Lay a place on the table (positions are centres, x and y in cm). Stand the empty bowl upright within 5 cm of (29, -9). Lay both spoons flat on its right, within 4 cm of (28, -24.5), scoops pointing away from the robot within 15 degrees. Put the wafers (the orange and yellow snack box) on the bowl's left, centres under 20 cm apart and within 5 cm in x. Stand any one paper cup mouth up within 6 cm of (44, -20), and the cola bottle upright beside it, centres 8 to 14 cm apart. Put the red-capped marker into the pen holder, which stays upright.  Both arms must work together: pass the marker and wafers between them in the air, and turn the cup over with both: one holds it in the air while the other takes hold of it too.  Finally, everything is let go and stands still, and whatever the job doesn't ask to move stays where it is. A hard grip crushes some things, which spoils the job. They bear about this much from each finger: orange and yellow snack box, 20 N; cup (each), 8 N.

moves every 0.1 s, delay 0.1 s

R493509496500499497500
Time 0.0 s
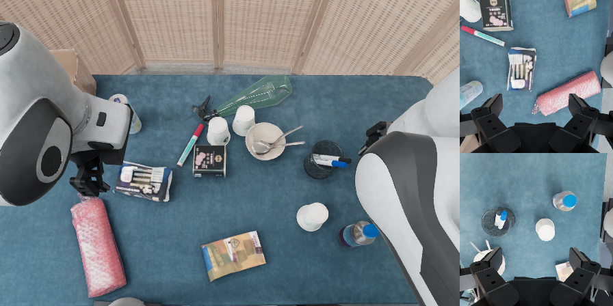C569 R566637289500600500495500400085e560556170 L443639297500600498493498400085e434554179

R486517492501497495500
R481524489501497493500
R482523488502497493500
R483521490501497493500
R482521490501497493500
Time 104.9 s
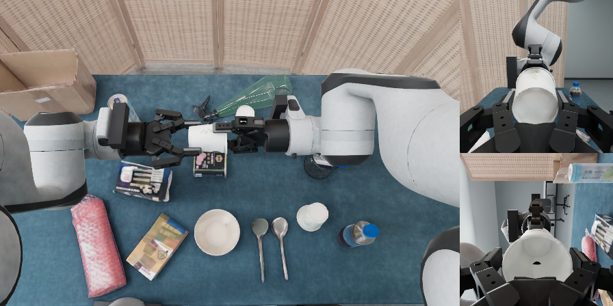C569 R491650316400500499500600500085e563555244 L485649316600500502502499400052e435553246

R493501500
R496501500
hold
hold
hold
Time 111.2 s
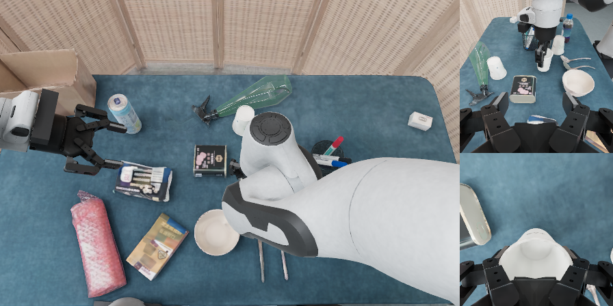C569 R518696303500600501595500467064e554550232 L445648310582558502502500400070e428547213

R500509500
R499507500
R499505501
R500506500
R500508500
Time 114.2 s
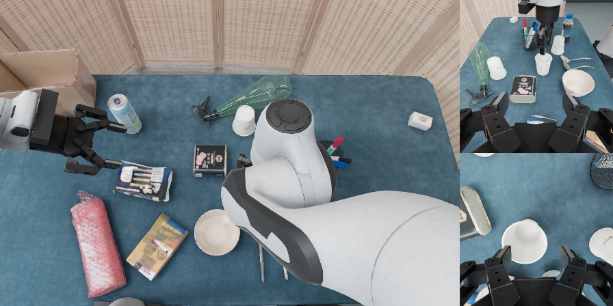C569 R526682300499600498594500467060e553547214 L445648310582558502502500400070e428547213

R529491486497500501500
R528490486497500501500
R529491485497500501500
R529491485496499501500
R529491486497499501500
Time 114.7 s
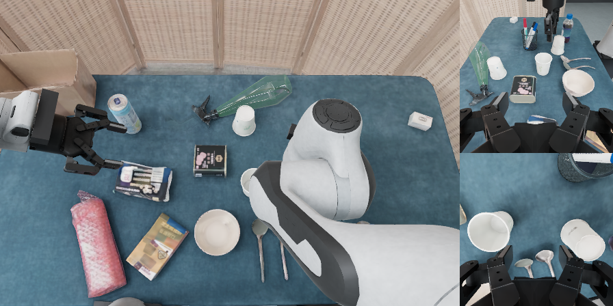C569 R540677292497600492595500467060e554547202 L445648310582558502502500400070e428547213

R529490486497500501500
R529491485497500501500
R529491485497500501500
R530491486497500500500
R530490485496500500500
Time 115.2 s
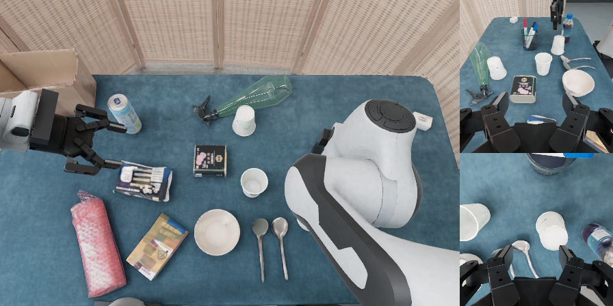C569 R554672286495599487594501467060e554548193 L445648310582558502502500400070e428547213

R530490485496500500500
R529490486497500501500
R530491486497500501500
R530491485497500501500
R530491485497499500500
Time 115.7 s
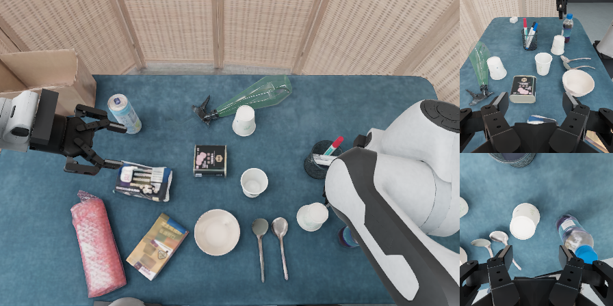C569 R569667278492598482594501467060e554549187 L445648310582558502502500400070e428547213

R517494491
R515494492498500500500
R515495492497500500500
R521493491
R513495495
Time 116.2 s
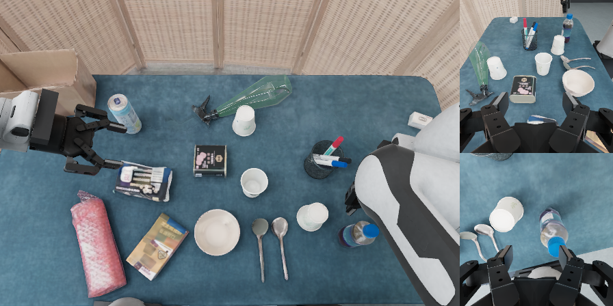C569 R578664274492597479595501467060e553550185 L445648310582558502502500400070e428547213

R508497495499500500500
R508498494
R511497494498500500500
R510497495
R508497496
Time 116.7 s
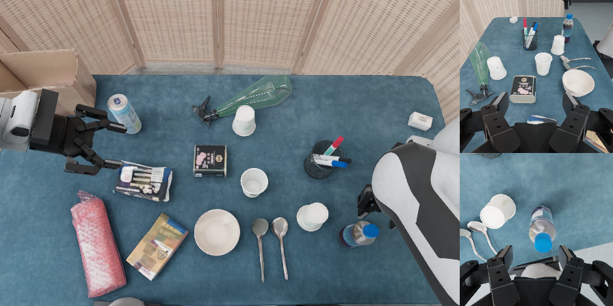C569 R582662272491597477595501467060e553550184 L445648310582558502502500400070e428547213

R508498496
R508498496
R506498497499500499500
R504499497
R502500498
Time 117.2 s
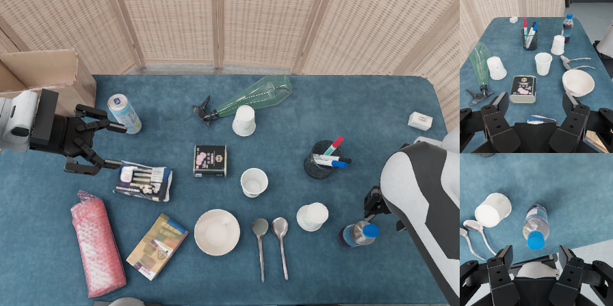C569 R584662271491597477595501468060e553550184 L445648310582558502502500400070e428547213

R502500499
R502500499
R502500499
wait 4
R499510498
R497519497499500501500
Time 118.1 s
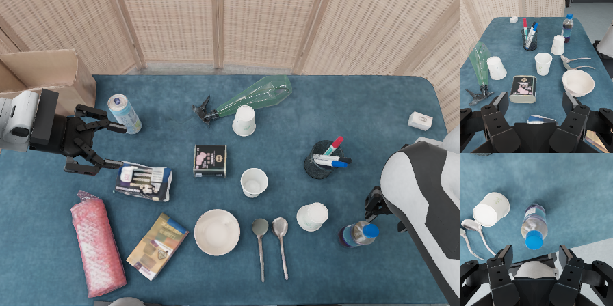C569 R584662270492597476595500467060e553550184 L445648310582558502502500400070e428547213

R497518498
R497514499
R498510499
R497513497
R498509499
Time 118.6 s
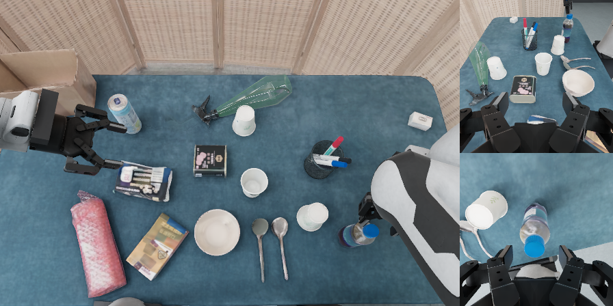C569 R584670269491596475595500467060e554549188 L445648310582558502502500400070e428547213

R498506500
R498506500
R498508499
R498509499
R498508499
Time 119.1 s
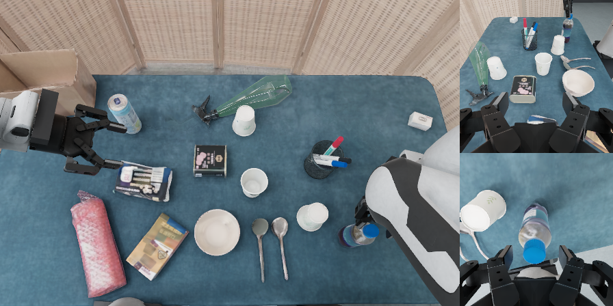C569 R583673268491596475595500468060e555549189 L445648310582558502502500400070e428547213

R498506499
R498503499
R499501500
R499501500500500500460
R499501500500500500460
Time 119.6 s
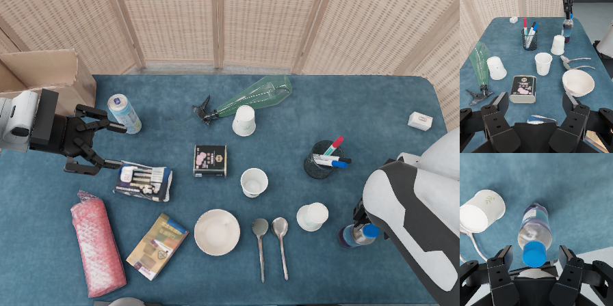C569 R583675268491596475595500468057e555549190 L445648310582558502502500400070e428547213

R499500500500500500460
R499500501501500500460
R499500500501500500462
R499500500500500500471
R500500500500500500471
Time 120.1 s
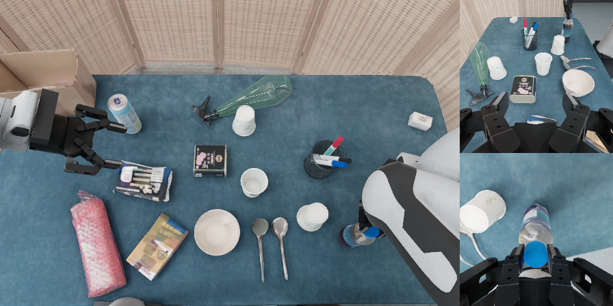C569 R583675268491597475595500468029e555549188 L445648310582558502502500400070e428547213

R500500500500500500471
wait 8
R498485502
R496469504
R493449507
R492443508
R489454510
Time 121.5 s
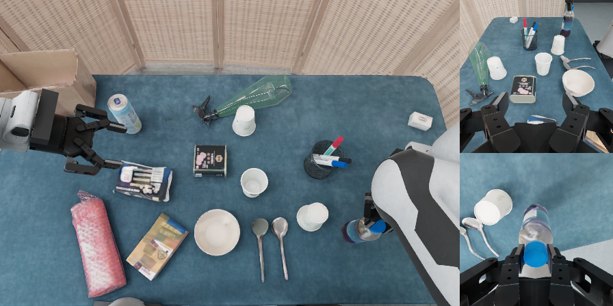C569 R581658270491597476595500468029e553551183 L445648310582558502502500400070e428547213

R486465513
R481480517
R479486519
R478494521
R478497521
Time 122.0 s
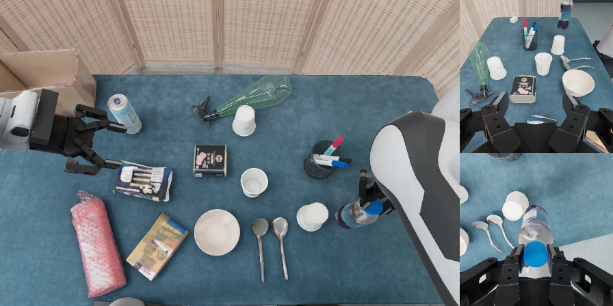C569 R571648279491597475595500468029e553551183 L445648310582558502502500400070e428547213

R477498522
R477498523
R478497523
R478498523
R477498522
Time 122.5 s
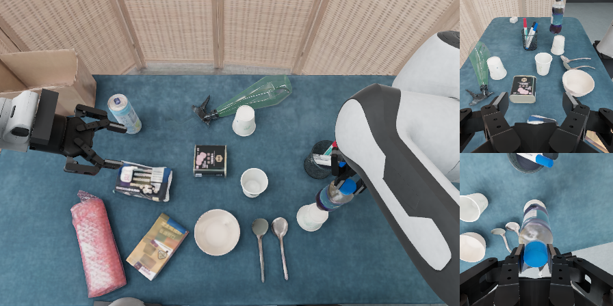C569 R560648290491597475595500468029e555548193 L445648310582558502502500400070e428547213

R477498522
R477499522
R478501522
R481511519
R485518515
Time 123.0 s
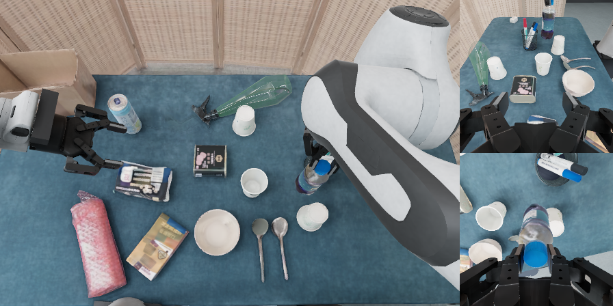C569 R549650300491597475595500468029e556547204 L445648310582558502502500400070e428547213

R492526509
R496528505
R498528502
R498524501
R498516502
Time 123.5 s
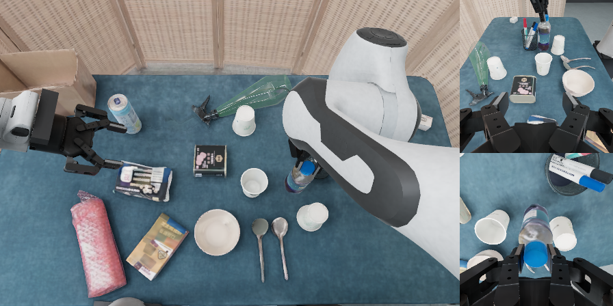C569 R546665302491596475595500468029e557547213 L445648310582558502502500400070e428547213

R499512502
R499510502
R500508501
R500506501
R500505501
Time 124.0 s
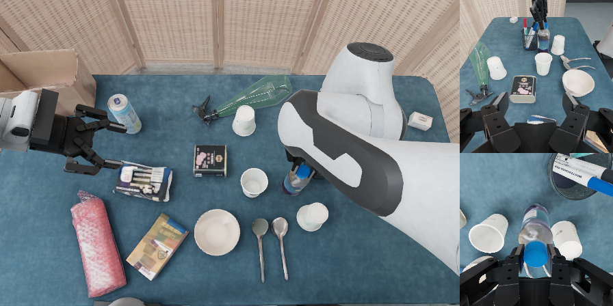C569 R546671303491596475595500468029e558547217 L445648310582558502502500400070e428547213

R500506501
R500506501
R500505501
R500505501
R500504501
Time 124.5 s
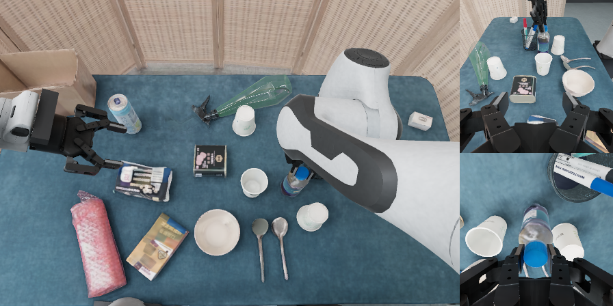C569 R546674302491596475595500468029e558547219 L445648310582558502502500400070e428547213

hold
hold
R500498501500500500527
R500498501500500500527
R500499501500500500527
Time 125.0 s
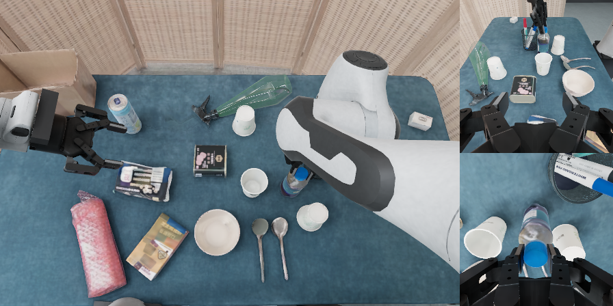C569 R546675303491597475595500468036e558547220 L445648310582558502502500400070e428547213

R500500500500500500519
R500501499500500500510
hold
hold
hold
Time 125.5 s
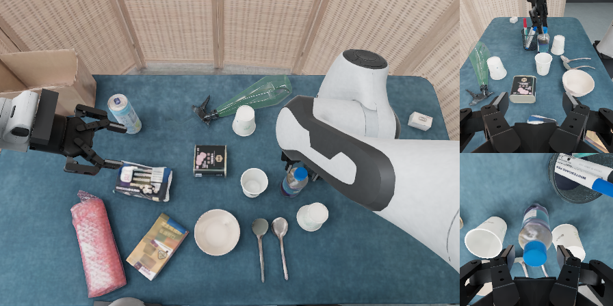C569 R546675303491596475595500468055e558547218 L445648310582558502502500400070e428547213

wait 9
R502484504
R503468508
R510457505
R516460500
R522471493
R522476491
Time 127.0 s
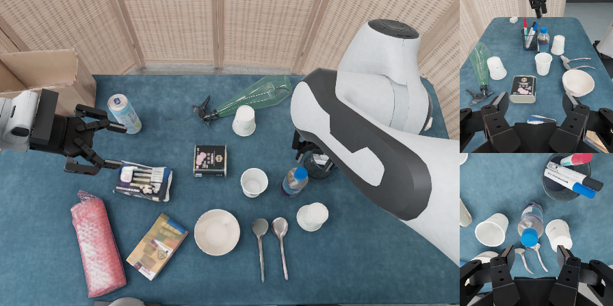C569 R552657304491597476594501467055e557547211 L445648310582558502502500400070e428547213

R521478489
R521479489
R521479490
R520479490
R512487495
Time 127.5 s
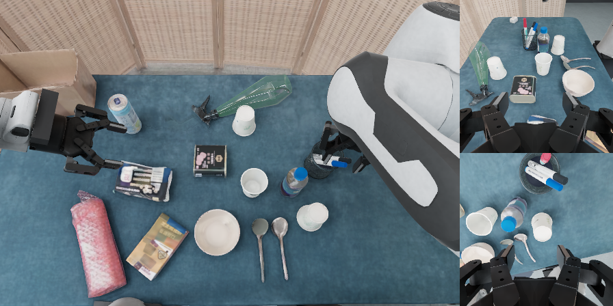C569 R562647299491597476595501467055e557547203 L445648310582558502502500400070e428547213

R504496498
R499502501
hold
hold
hold
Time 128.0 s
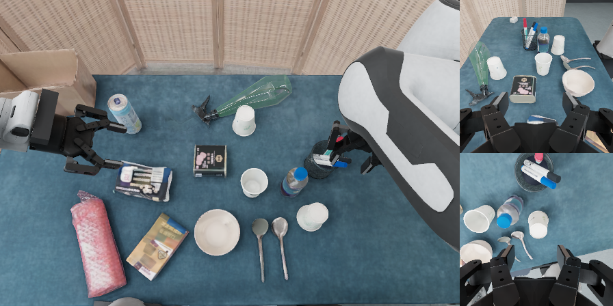C569 R563645298491597476595501468055e557547201 L445648310582558502502500400070e428547213

hold
hold
hold
hold
hold
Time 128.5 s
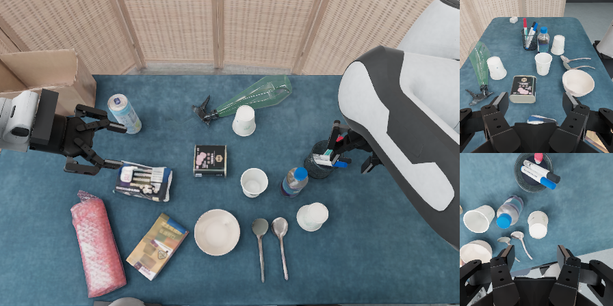C569 R563645298491597475595500468055e557547201 L445648310582558502502500400070e428547213

hold
hold
hold
hold
hold
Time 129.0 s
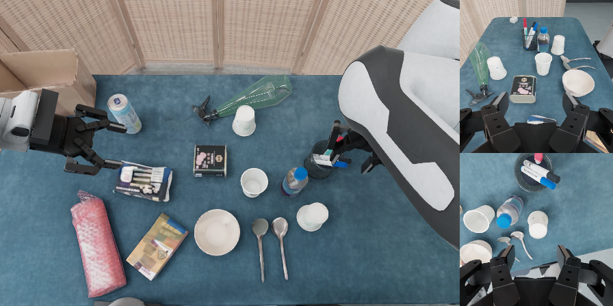C569 R563645298491597475595500468055e557547201 L445648310582558502502500400070e428547213

done
